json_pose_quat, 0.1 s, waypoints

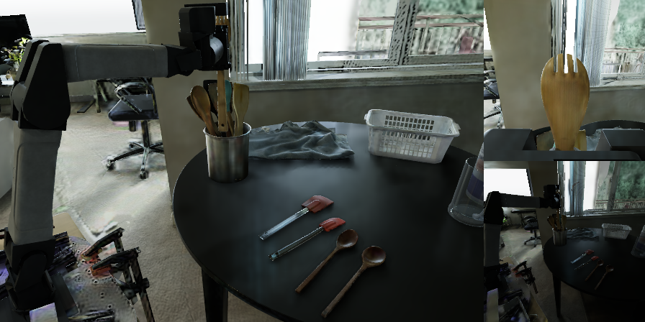R 555 131 363, 73 68 0, 68 -73 2, 19. Camera 25 -575 518, 58 68 -46, 76 -65 -2
{"arm": {"position": [0.555, 0.131, 0.363], "rotation": [0.251, -0.655, -0.266, -0.662], "gripper": 0.019}}

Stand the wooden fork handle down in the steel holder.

{"arm": {"position": [0.559, 0.157, 0.290], "rotation": [0.251, -0.638, -0.236, -0.689], "gripper": 0.006}}
